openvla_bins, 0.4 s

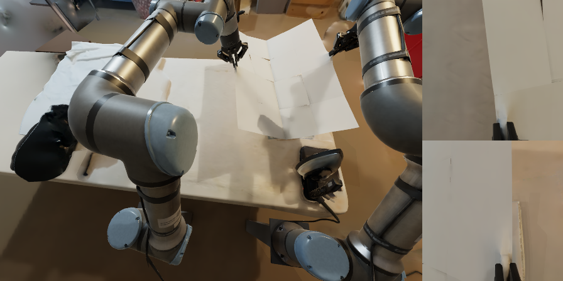R 565 -407 718, -20 21 96, 98 11 18, 9. L 111 -354 713, 31 32 90, 95 -10 -29, 9. Camera 769, -5 -42 -91

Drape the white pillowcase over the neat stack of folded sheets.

174 157 168 128 128 128 0 157 157 169 128 128 128 1
